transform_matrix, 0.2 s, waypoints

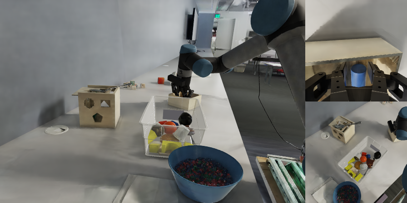R 563 -492 35, 9 -28 -96, 88 -43 21, 37. Camera 441 615 350, 23 -93 -29, -97 -26 5
matrix: 0.467 0.880 0.087 0.563 0.859 -0.428 -0.280 -0.492 -0.209 0.206 -0.956 0.035; gripper: 0.037

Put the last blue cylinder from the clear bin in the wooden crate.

matrix: 0.469 0.878 0.090 0.563 0.859 -0.430 -0.279 -0.492 -0.206 0.208 -0.956 0.087
